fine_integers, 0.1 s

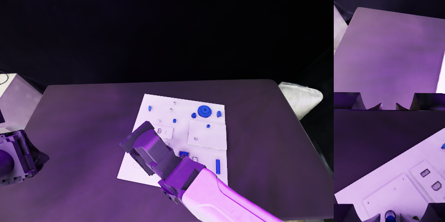R 332 46 46, 50 44 -74, 66 -75 0, 33. L 319 313 182, 65 9 -75, 14 -99 0, 24. Camera 210 -1 554, 52 -5 -85, -9 -100 0
33205,4551,4646,-25418,-9659,-9721,3332,31868,31325,18171,-28879,-2039,-10908,2363

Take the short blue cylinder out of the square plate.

33425,4549,4028,-25527,-9698,-9537,3353,31857,31326,18143,-28894,-2048,-10886,2451
